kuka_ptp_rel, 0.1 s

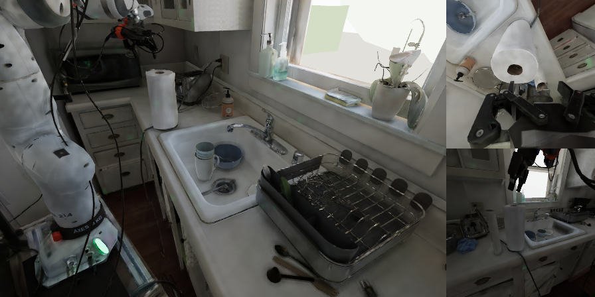R joints 10 -2 31 -104 0 126 5, 493 430 364, 32 25 -92, -61 79 0, 84. Camera -6 -593 559, 59 60 -54, 72 -70 1

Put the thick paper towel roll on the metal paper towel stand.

END
